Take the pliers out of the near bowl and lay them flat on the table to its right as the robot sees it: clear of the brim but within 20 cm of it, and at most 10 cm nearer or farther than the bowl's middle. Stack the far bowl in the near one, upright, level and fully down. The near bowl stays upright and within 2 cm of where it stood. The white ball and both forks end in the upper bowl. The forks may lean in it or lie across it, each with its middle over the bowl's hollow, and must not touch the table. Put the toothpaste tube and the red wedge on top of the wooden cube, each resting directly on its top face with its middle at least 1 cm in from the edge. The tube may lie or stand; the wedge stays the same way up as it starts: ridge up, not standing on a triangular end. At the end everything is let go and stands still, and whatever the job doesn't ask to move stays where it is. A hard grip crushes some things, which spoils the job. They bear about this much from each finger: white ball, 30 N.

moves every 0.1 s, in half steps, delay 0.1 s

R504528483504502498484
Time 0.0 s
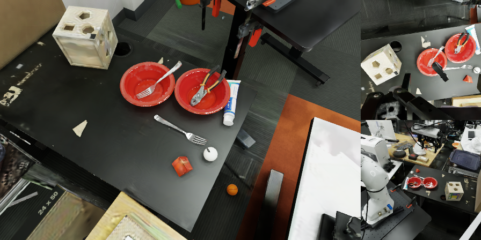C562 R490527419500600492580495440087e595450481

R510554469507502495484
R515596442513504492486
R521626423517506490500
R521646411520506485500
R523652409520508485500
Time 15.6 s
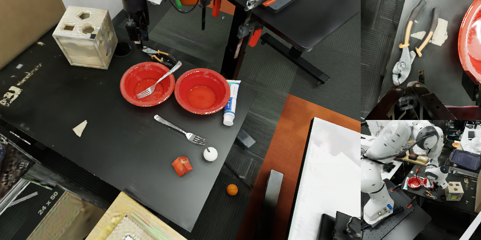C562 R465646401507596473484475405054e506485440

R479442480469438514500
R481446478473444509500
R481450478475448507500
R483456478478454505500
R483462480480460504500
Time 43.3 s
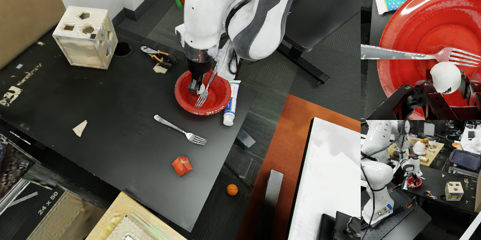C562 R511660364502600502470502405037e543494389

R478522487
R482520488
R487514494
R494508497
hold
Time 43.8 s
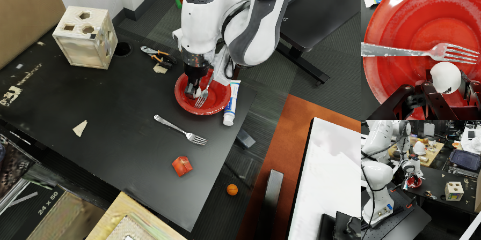C562 R508663363500600500469500405037e542497388

hold
R502496500
R502496502
R502496502
R502496502
R502496502
R502496502
R502496502
R502496502
R502496502
R502496502
R502496502
R502496502
R502496502
R502496502
R502496502
R502496502
hold
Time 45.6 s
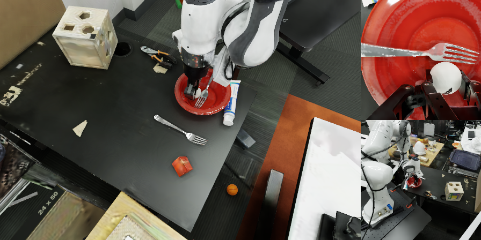C562 R508663363500600500469500405037e542498388

hold
hold
hold
hold
R500502500500500500511
R500502500500500500511
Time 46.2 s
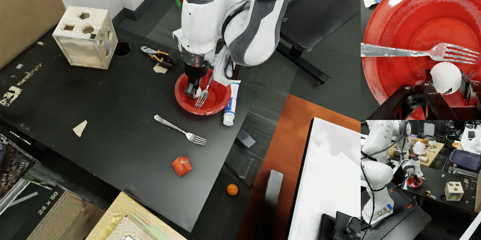C562 R509662363500600500469500405038e542497388

R498502500500500500509
R498500500
R498500500
R498500500
R498502500
R498500500
R498500500
R498500500
R498468500
R498436500
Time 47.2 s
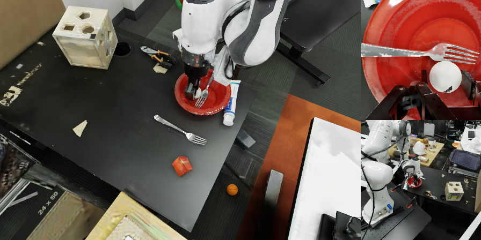C562 R509662363500600500469500405048e543496388

R492398481502502498500
R491370463505506495500
R483386424513516492500
R475412396521524489500
R465448381525526491500
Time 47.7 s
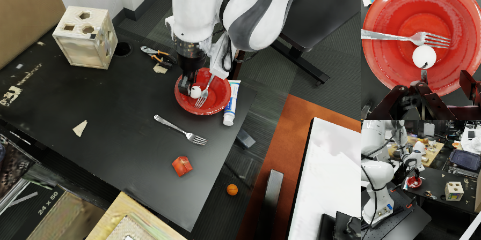C562 R505646355502600502466503406048e552487389

R451478377527526493500
R440500388528524495500
R435516399528522497500
R439524413526520497500
R444526418524518497500
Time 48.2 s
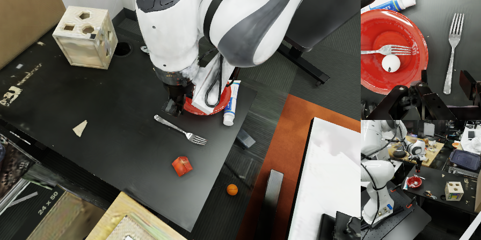C562 R500636334512599512453517413048e557491386

R457528445518512500500
R466526470514506502500
R474524489511504505500
R484520498511502505500
R486514502508502503500
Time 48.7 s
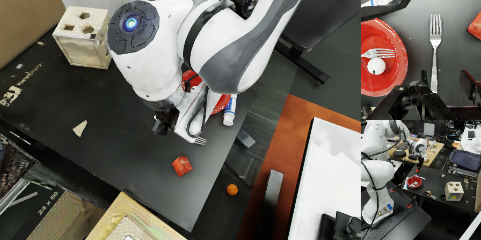C562 R495638325515598517448522417048e553502382

R488512501508502503500
R488510499506502503500
R492508499
R496504498
hold
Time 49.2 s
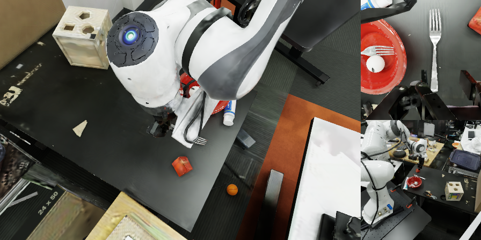C562 R494639325513597520447524419048e553504382

hold
hold
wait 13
R507526509
R510556515500498498500
R510564515
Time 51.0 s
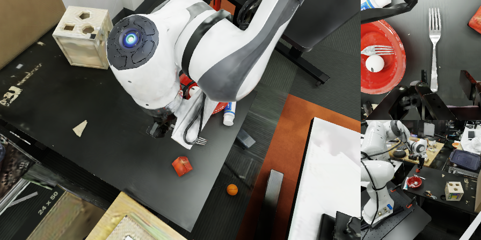C562 R494640326513597521447525419048e553506381

R508582513
R503590510496494502500
R503588508496494502500
R500568500494496503500
R498560496494496501500
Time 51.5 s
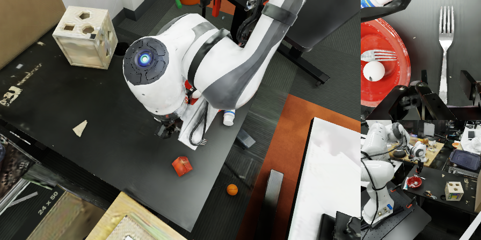C562 R497652330514596523448527419048e552510381

R495552493494496501500
R495550491494498501500
R493548489492498501500
R494546487492498501500
R494544485492498499500
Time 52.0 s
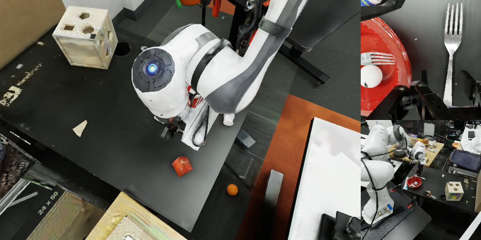C562 R498658333513596524449527418048e552514380

R494542485492498499500
R492542485492498501500
R492540485494498501500
R492536485494498501500
R492530483494498501500
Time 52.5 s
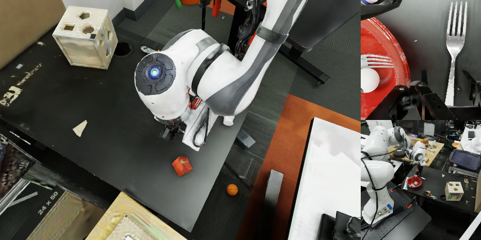C562 R498661333513596524449527418048e551516380

R492526483492498501500
R492524481492500501500
R492522483492500499500
R492522483494500499500
R492520487
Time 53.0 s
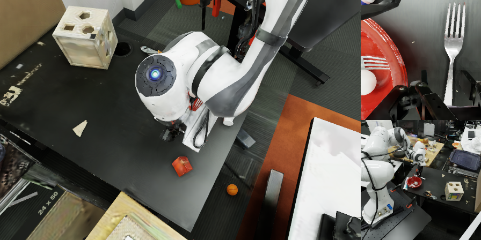C562 R498662332513597522449526418048e551517380

R493516491
R497510494
R500504496
hold
R502496500
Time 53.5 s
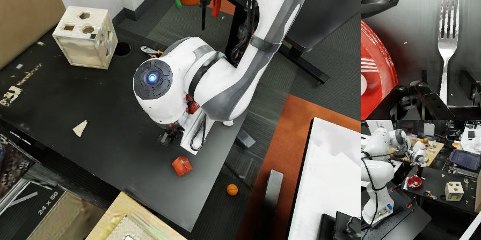C562 R497665331513597521450525417048e550520380

R502496502
R502496504
R502496504
R502496504
R502496504
R502496504
R502496504
R502496504
R502496504
R502496504
R502496504
R502496504
R502496504
R502496502
R502496502
hold
R502498500500500500460
